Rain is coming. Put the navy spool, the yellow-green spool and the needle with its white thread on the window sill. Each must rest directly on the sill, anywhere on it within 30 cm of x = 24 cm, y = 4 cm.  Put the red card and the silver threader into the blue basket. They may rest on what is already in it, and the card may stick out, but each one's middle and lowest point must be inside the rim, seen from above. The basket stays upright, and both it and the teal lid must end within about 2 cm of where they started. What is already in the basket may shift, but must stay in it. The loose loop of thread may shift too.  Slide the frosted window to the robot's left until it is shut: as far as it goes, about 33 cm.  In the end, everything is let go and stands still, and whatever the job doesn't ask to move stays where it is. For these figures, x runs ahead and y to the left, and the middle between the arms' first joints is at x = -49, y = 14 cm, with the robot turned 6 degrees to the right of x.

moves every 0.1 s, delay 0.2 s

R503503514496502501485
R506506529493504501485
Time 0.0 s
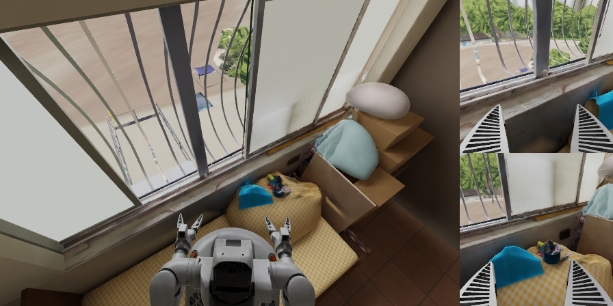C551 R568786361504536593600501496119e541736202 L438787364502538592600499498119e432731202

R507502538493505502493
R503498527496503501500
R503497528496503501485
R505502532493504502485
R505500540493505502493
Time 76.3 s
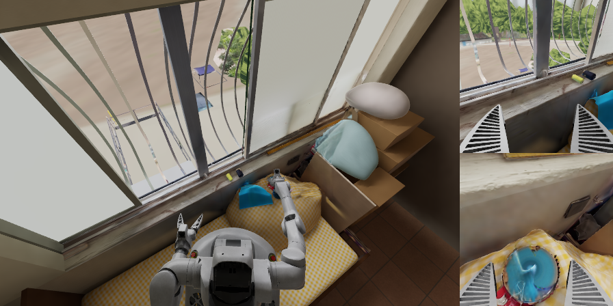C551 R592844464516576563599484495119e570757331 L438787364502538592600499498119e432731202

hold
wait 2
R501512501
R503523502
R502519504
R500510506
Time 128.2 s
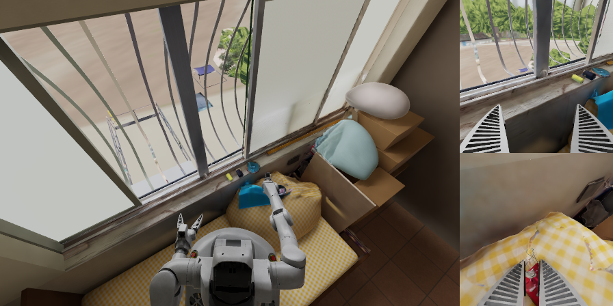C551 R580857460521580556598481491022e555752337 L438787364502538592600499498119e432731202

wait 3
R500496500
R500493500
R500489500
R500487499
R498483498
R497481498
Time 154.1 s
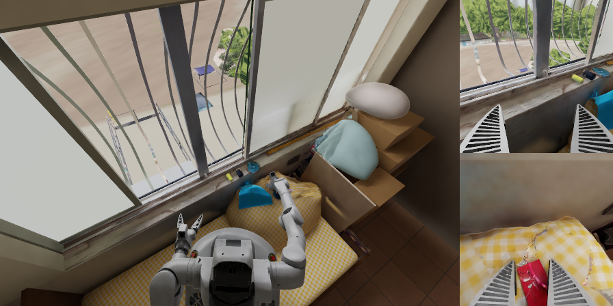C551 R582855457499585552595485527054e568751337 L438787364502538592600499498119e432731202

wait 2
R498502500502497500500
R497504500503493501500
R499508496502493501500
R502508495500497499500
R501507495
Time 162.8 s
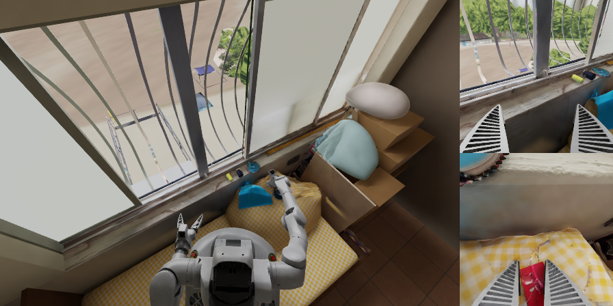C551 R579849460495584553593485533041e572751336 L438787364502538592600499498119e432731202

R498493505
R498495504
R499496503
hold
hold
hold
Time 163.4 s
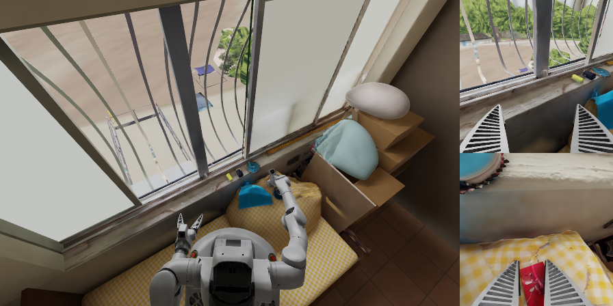C551 R579847461494584554593485533041e572752335 L438787364502538592600499498119e432731202

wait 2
R500482501505504501500
R500464501509507502500
R503466491508508501500
R502470488508508501500
R502474486508508502500
R504480482508509502500
R506491479510510502500
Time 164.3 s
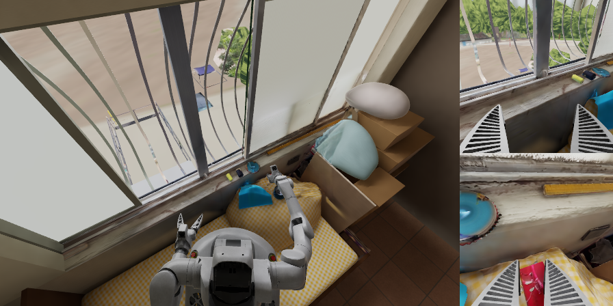C551 R580827464499574567597484519041e580759326 L438787364502538592600499498119e432731202

R504500477511511503500
R504506474512511504500
R505506473513511504500
R509508472513512504500
R510507472513512504500e478520451
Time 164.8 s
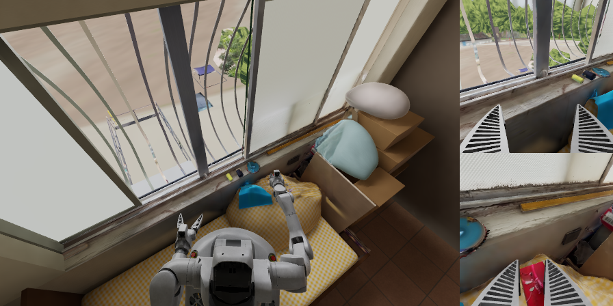C551 R584817457511558581599486496041e578772307 L438787364502538592600499498119e432731202

R511506473513512504500
R509506473513512504500
R509507475512512504500
R508510477511510503500
R502510485506505502500
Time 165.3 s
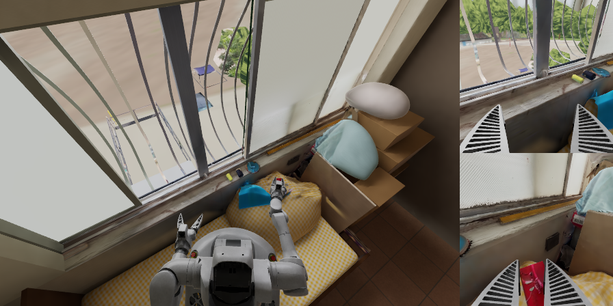C551 R592816445529535589595496470041e567781284 L438787364502538592600499498119e432731202

R497514490
R497513492
R497514492
R496512493
R495510495
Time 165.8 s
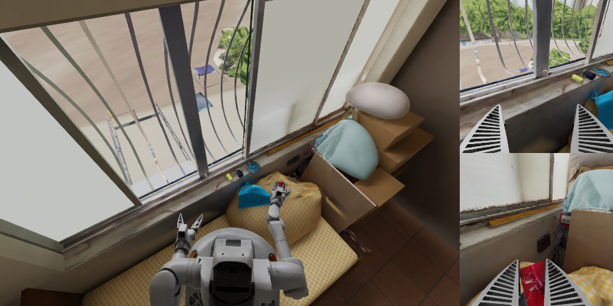C551 R595820439535529589593501463040e563782278 L438787364502538592600499498119e432731202

R494509496
R494509496
R495509496
R495509496
R494509497
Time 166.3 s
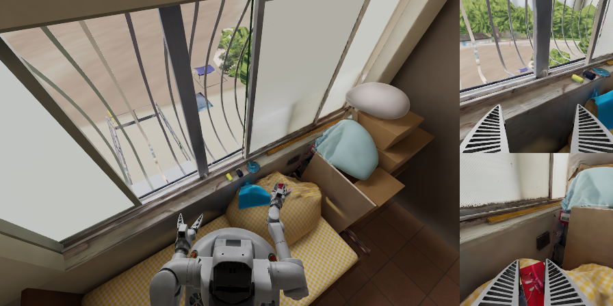C551 R595823438535529589593501463040e563782277 L438787364502538592600499498119e432731202

R494507497499499500514
R494504498499499500514
R495503498499499500509
R495505498
R496505498
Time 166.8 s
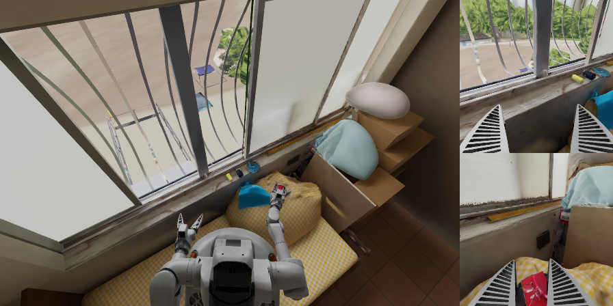C551 R595824437535529589593501463052e562782277 L438787364502538592600499498119e432731202

R496505498
R496505498
R497503498
R498502499
hold
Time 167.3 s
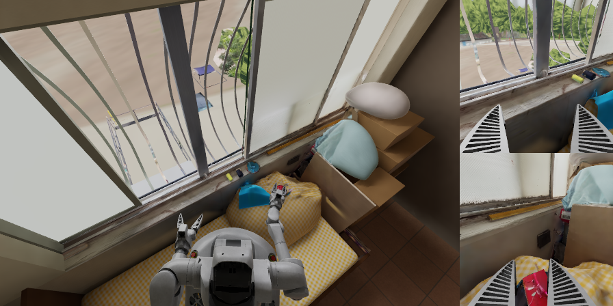C551 R594825437535530589593501463053e562782277 L438787364502538592600499498119e432731202

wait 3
R494501509493498499495
R488502517486495498495
R487495525484494498494
R488494526484494498494
R489495526484494498494
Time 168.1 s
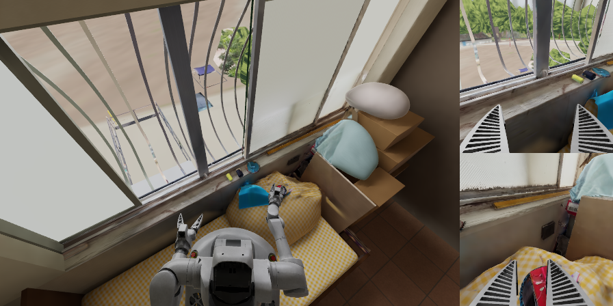C551 R590828439532539586594496467048e563782280 L438787364502538592600499498119e432731202

R489496525484494498494
R489502525485495498494
R488507526487495498494
R486515525489496499494
R488519523491497499494
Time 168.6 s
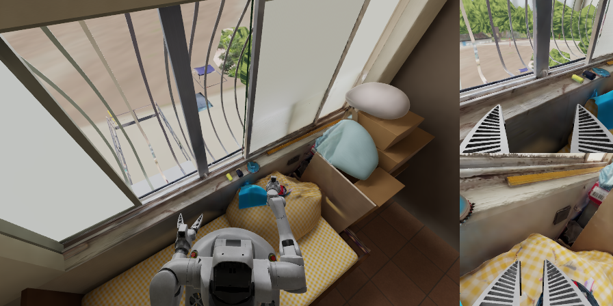C551 R584832450524565572597485481036e565775307 L438787364502538592600499498119e432731202

R493512517494498499494
R495508516496499500494
R495511515496499500495
R495511514497499500500
R496505513498499500500
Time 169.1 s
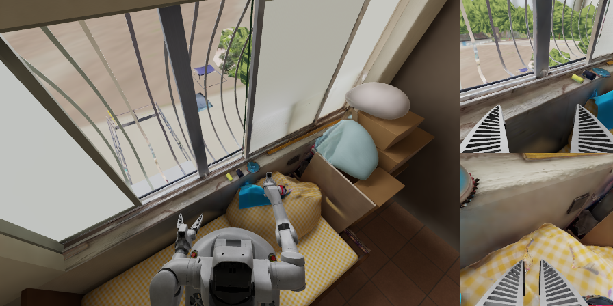C551 R579844456521576562598482489024e561766323 L438787364502538592600499498119e432731202

R498504511
R499503509
R500503507
R500501506
R500500506
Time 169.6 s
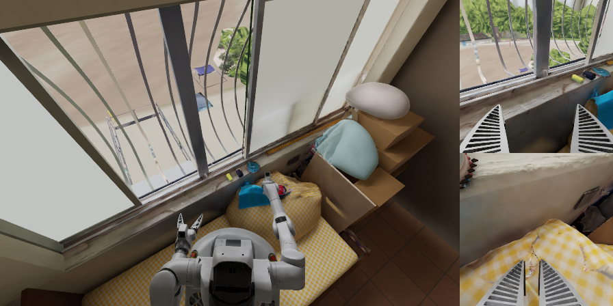C551 R577849459520578559598481491023e558760330 L438787364502538592600499498119e432731202

R499501506
R499501506
R500500506
R500498506
R500496505
